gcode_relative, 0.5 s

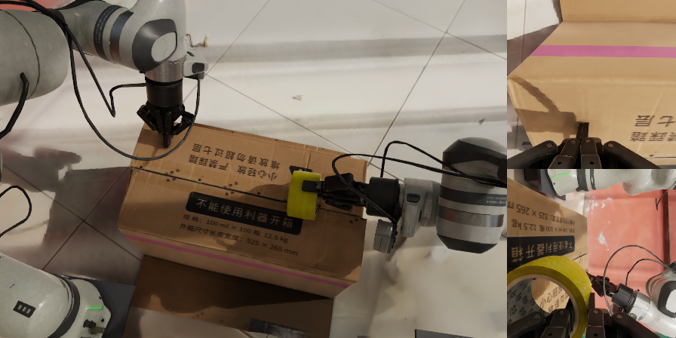R 283 -50 369, 6 98 -19, 1 19 98, 16. L 385 279 290, -43 3 -90, -7 -100 0, 0. Camera -38 15 1151, 40 6 -91, 15 -99 0

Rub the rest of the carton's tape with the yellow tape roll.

T1 G91 G1 X-1.4 Y-24.8 Z0.0 A0.2 B-0.2 C1.5 S0.2
T2 G91 G1 X0.0 Y-0.1 Z0.5 A0.0 B0.0 C0.0 S0.5
